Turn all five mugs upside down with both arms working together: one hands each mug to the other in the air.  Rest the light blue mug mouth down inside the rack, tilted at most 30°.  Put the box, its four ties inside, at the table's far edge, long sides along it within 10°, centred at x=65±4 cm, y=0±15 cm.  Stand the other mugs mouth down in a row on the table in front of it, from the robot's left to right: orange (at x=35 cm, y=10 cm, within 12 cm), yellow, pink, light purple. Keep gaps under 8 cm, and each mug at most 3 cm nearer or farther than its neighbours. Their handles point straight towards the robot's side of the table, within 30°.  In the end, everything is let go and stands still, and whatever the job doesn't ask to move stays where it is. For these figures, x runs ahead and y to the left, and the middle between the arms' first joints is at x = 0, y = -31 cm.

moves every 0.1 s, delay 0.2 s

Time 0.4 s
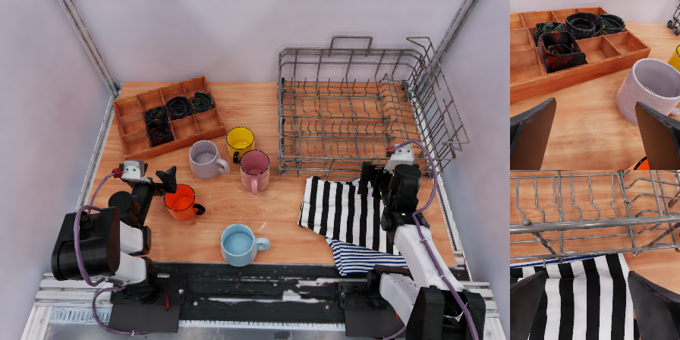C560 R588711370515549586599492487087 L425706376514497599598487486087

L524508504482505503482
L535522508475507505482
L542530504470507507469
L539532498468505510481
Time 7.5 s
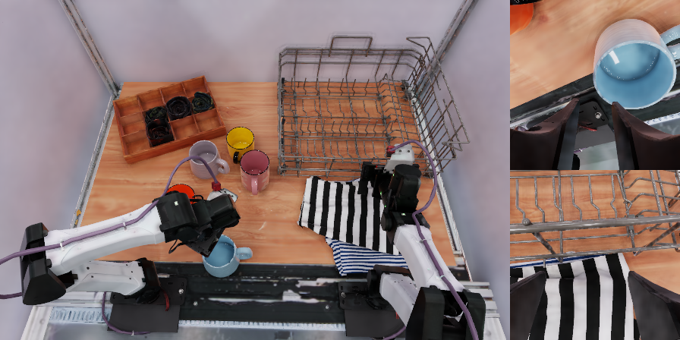C560 R588711370515549586599492487087 L463707320505595530586511450036

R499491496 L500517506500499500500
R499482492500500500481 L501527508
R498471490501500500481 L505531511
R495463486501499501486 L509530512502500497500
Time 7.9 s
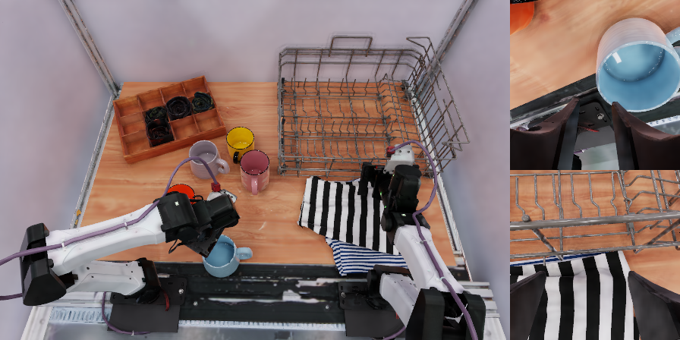C560 R588711368515550585599492487082 L461711320503596529586513451036

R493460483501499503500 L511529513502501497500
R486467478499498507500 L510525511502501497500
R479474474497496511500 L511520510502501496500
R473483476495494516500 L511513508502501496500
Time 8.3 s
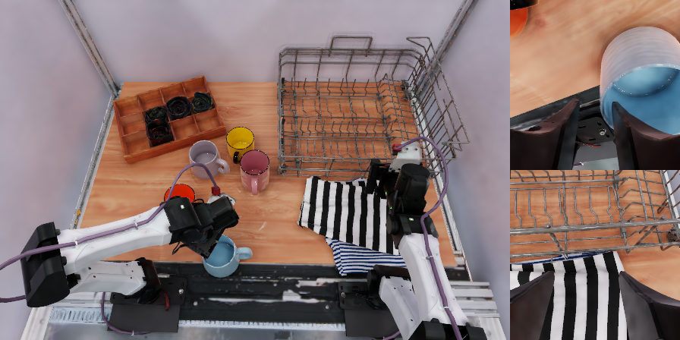C560 R588698364515546588599494487068 L460719322502596529586513451036

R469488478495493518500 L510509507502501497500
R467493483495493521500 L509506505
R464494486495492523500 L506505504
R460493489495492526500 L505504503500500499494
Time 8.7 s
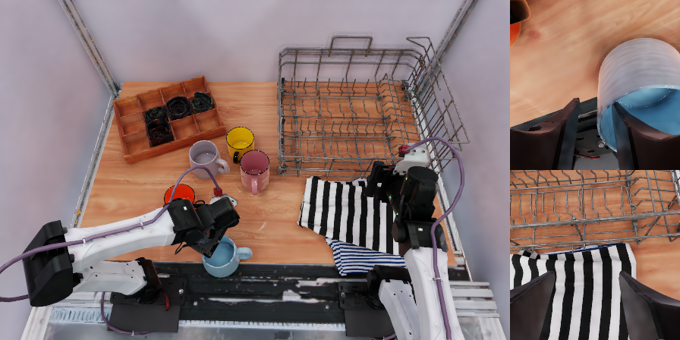C560 R581693358505548588599507491068 L462722324504595530586511451036

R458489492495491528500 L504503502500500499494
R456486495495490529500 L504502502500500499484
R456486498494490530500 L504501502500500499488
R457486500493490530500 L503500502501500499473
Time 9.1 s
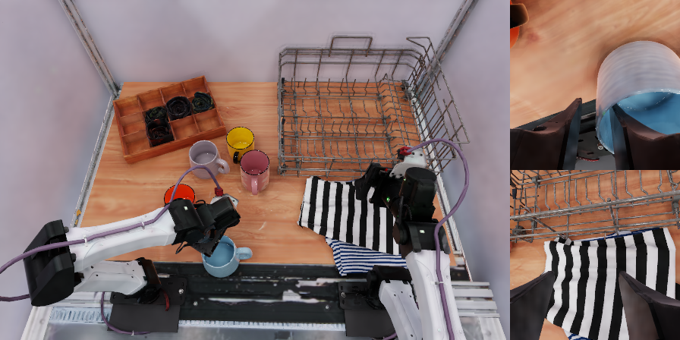C560 R572693356488551585596529497068 L462722324505595530586511450027

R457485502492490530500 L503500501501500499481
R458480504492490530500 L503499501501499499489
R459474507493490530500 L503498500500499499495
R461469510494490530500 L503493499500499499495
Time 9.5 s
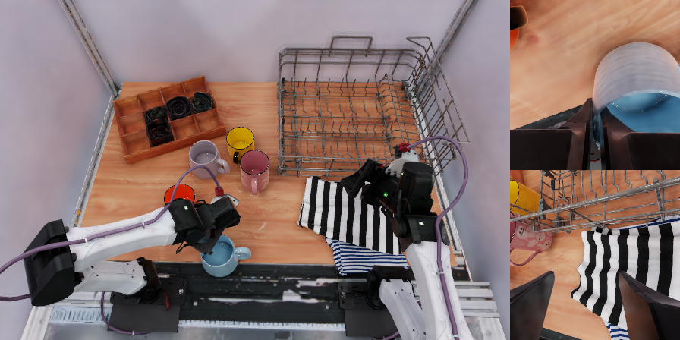C560 R561693356466555576583555498068 L462722324505595530586511450007

R463465512495490530500 L502489498500499499495
R465461515495490530500 L506479498501500498495
R466458516495490529500 L509470498502500496495
R468455518495489529500 L526466506505501488495
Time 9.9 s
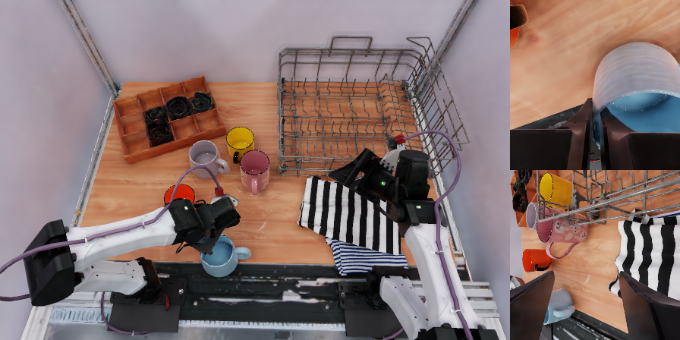C560 R553689359450552569568573495068 L461722323503596529586512450007

R469454518494489529500 L541465513508502480495
R477460512498491522500 L538473513508501481495
R479460511498490521500 L544472517509503478495
R480460511498490520500 L551468520511504474495
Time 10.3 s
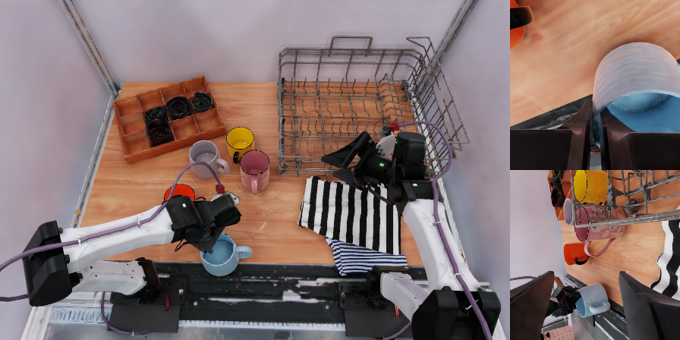C560 R547683366434544561549587490068 L464717324508595531585509449007

R483462512498490518500 L552467520511504474495
R483460513497489520500 L558459526514505470495
R482457512495487522500 L562453529516506467495
R485463508497489518500 L554456526514505471495
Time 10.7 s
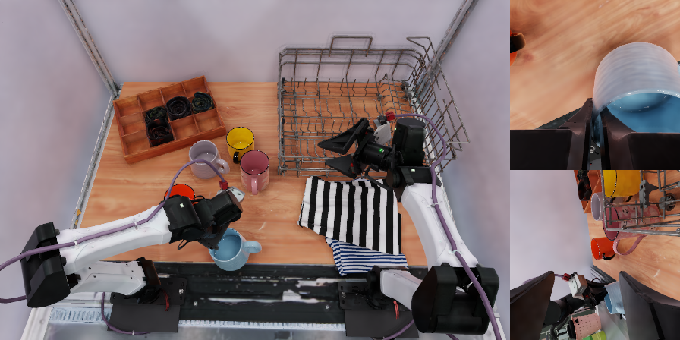C560 R543676370424536555535593486068 L471715327520591535585502447007

R484460507496488519500 L556449529516505469495
R483458504495486520500 L556443532517504467495
R486463502497488516500 L549448528515503471495
R480469499498488513500 L550441531517504468495
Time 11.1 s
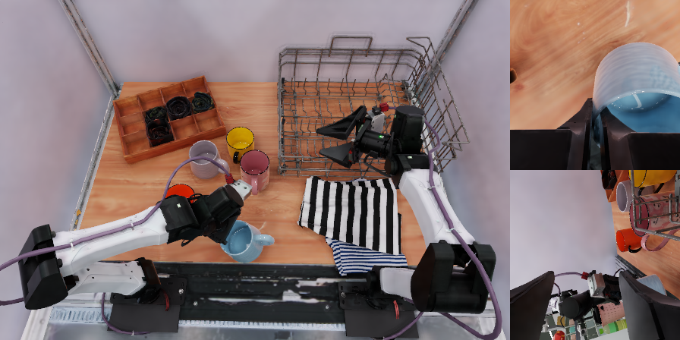C560 R539669374415526547519596481068 L479711332535584541581494442007

R473474494498490510500 L549436532519504467495
R476478494500491508500 L543440528517504470495
R483482497501493506500 L538445523515503473495
R494486500502497504500 L535442525517503473495
